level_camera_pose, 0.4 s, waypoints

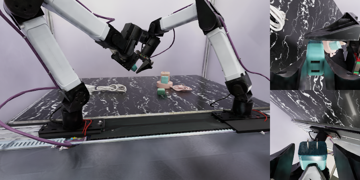R -12 127 778, -57 80 -18, 77 46 -44, 65. L -21 107 757, -10 31 94, 60 -74 31, 27. Camera 282, 0 30 95, 100 0 0
R497532445443580482577546456065 L495527439490531594560426531027

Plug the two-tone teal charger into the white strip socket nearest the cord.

R501527445443580481577545456066 L494527439490532594561427531000
